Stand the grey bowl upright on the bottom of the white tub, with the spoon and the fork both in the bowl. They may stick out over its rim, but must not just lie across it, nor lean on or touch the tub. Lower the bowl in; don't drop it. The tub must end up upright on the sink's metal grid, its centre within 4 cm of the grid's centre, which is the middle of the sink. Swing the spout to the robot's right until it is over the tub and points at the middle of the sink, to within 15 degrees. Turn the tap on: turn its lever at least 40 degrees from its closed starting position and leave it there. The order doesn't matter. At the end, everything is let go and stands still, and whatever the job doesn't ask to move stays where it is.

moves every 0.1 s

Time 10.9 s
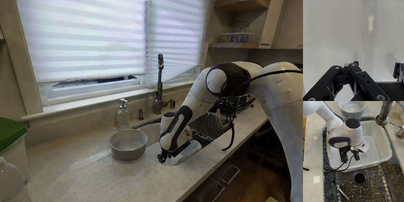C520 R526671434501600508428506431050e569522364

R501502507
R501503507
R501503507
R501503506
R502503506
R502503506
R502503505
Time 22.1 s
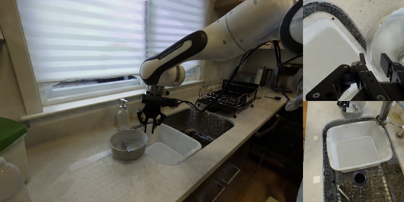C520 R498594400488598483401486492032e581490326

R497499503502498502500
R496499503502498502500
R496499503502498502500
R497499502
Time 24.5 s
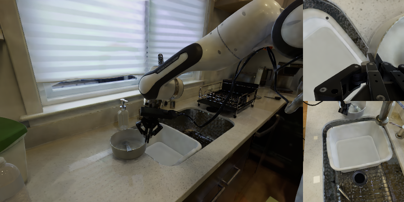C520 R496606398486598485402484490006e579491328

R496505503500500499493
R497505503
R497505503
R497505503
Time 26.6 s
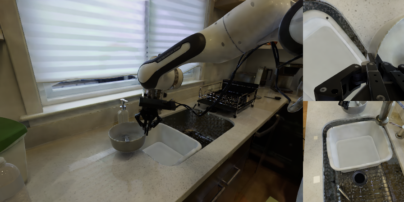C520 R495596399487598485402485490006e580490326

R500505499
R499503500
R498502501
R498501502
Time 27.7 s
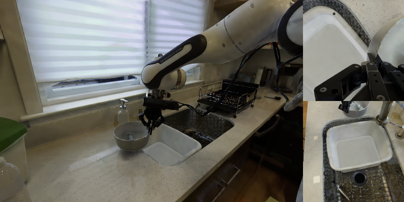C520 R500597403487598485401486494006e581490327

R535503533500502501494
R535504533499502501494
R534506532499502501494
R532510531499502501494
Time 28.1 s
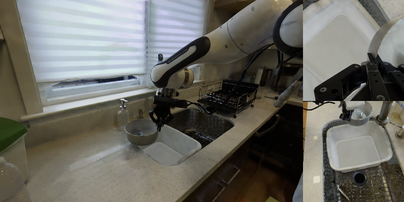C520 R512599413486598486401486498006e583490329

R530514531
R527520531499501502494
R524524531
R521530529
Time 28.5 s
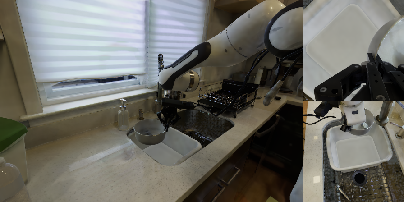C520 R522604421486598487401486500006e584492333

R517535526
R513539523
R510541521499498502494
R506543518499497502494
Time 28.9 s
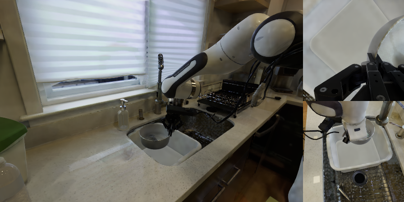C520 R527616426487598487401487500006e582495339

R505544516499496502494
R503545515499496502494
R503546514499496503494
R504546514499496503494
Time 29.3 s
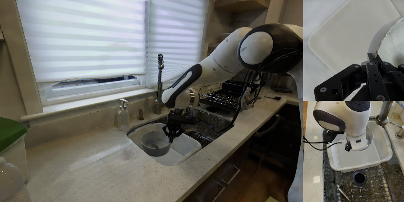C520 R530629429487598487401487497006e580500347

R504546514498495503494
R503546513498495503494
R501545513498495503494
R499533511499497503494
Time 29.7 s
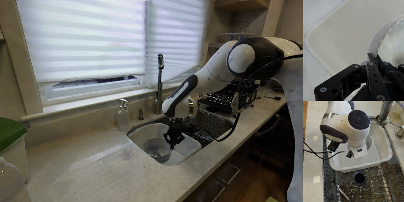C520 R532643431488598486401487493006e578506354

R498530509499497503494
R497526507499497503494
R497524506499497503494
R497519505499498503494
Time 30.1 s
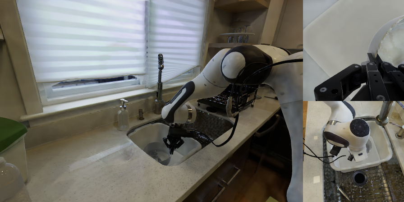C520 R532650432488598486401487491006e577510358

R497517504499499503494
R497515504498499503494
R497513503498499503494
R497512503498499503494
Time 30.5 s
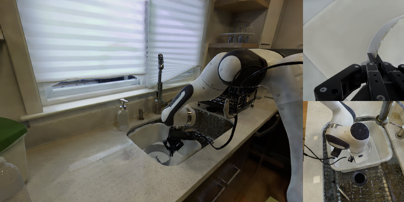C520 R532654432489598485401487491006e576513360

R497511503499499503494
R497511503499499503494
R497512503499499503494
R497510502498499503494
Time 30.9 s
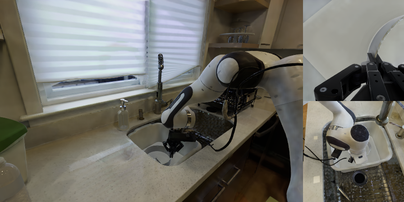C520 R532657432489598486401487491006e576514361

R497508502498499503516
R497505502498499503516
R497505501498500503515
R498507498498500503506
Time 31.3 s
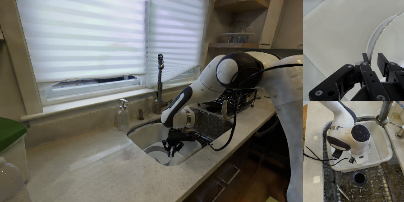C520 R532657434488598487401487490022e576515361

R499508496497500503500
R499509496497499502500
R500508496
R499505498
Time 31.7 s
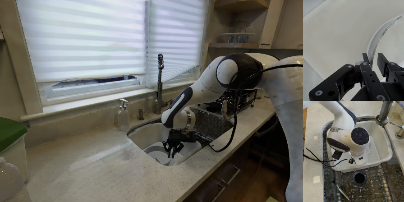C520 R532658433486598485402485490022e576515362

R498502499
hold
hold
R501498499
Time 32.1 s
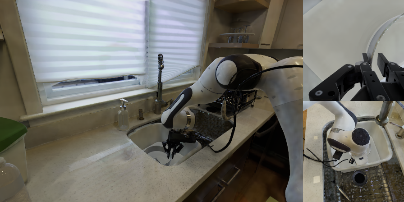C520 R531659433486598484402484490022e576516363

R501499499
R501499499
hold
hold
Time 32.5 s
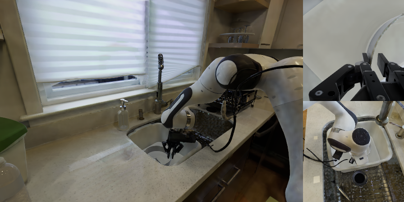C520 R531659433486598484402484490022e576516363

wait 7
R504481503501502497500
R507462505502503495500
R512444506503505492500
R516433505503507489500
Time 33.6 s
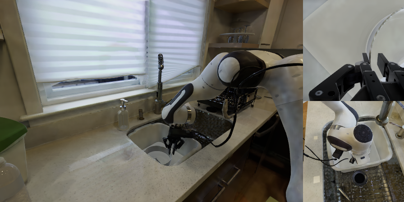C520 R533650436488598485401487493022e577512360

R521430502502507490500
R525432501500507491500
R531441503499506493500
R536448506498506495500
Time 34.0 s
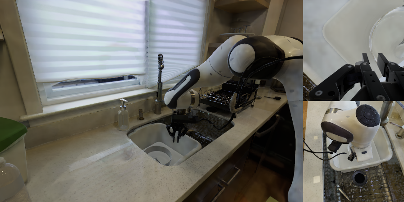C520 R539630438493599485400493499022e580504352

R538460511497506496500
R539470515497506496500
R540481519497505497505
R541489522497504497505
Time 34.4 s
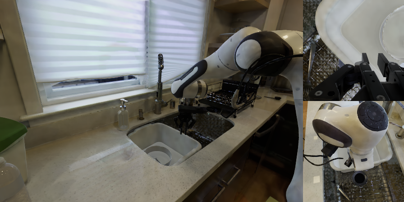C520 R551620441494598481400495506025e583502350

R541498525497504497506
R541506527497503498500
R540516529497503498500
R538522529497503498500
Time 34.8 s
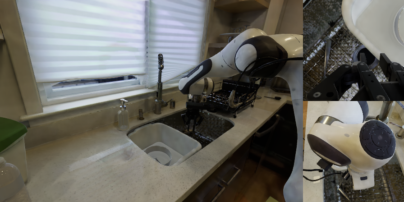C520 R564620447494598479401496510029e586504354

R536527528496503499505
R534530528496503499505
R533531527496503500506
R532532527496503500500
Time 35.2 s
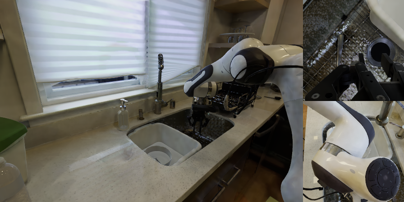C520 R575627453494597475401498514035e589511362

R532533527496503500505
R532533527497503500500
R532532528497504500500
R532532528497504500500
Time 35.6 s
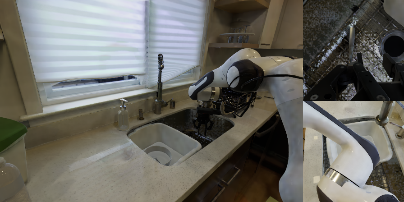C520 R586634459494596471402499518039e591519369

R522524523498503500500
R520522522498502500500
R518520521498502500500
R518519520
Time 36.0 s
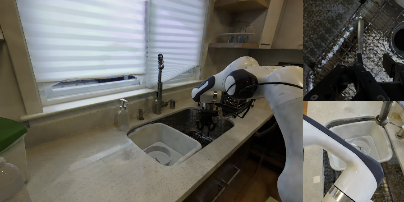C520 R593639463493595469402499520039e594527374

R514516517
R513516515499502500500
R511515513
R511514513
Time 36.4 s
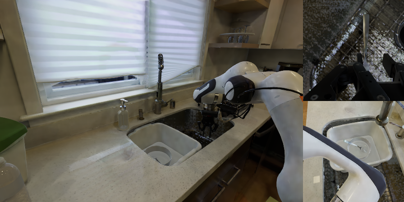C520 R596642466493594468402500522039e596532377

R510514512499501500500
R509513511
R509512511
R509512511500501500500
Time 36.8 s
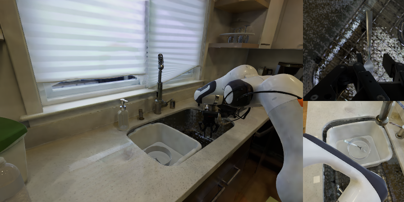C520 R599644467492594467402500522039e597536378

R509512510
R507511509
R504509507
R502508506
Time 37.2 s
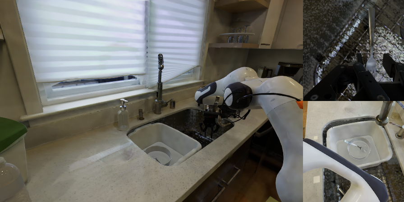C520 R600645468492594467403500523039e598538379

R501507505
R501506505
R502506505
R502506504
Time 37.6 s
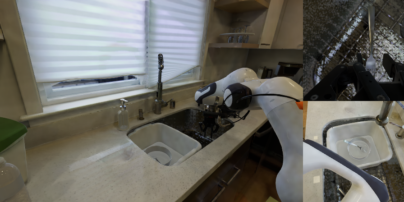C520 R600646469492594467403500523039e598539380

R502505503
R501503502
hold
hold
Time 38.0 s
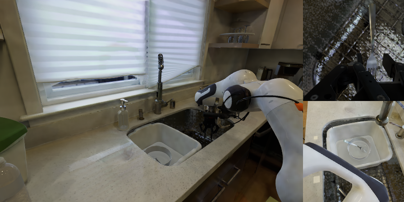C520 R601647470492594467403500523039e598541380

R500498499
R500498499
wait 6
R495512497
R491526496
R487539495
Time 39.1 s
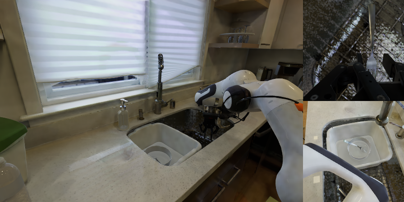C520 R600649469492594466403500523039e598542380

R485547496
R487540500
R489537500
R491531501
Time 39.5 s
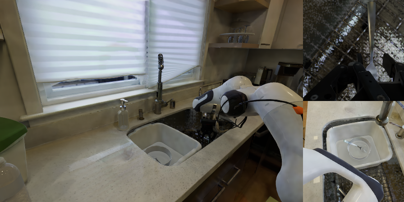C520 R597660467492593465402500522039e597547382

R492528501
R493522502
R494520501
R494519500
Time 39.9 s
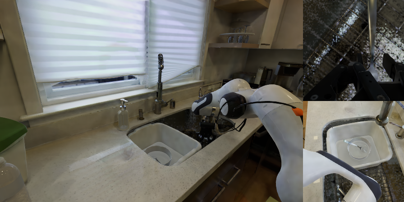C520 R596665466492593465402500522039e597549382

R495518500
R495517499
R495516499
R495516499
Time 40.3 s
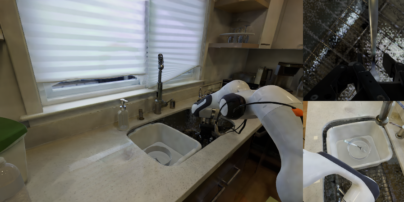C520 R596668465492593465402500522039e597550382

R494516499
R494514500
R495512501
R495510501
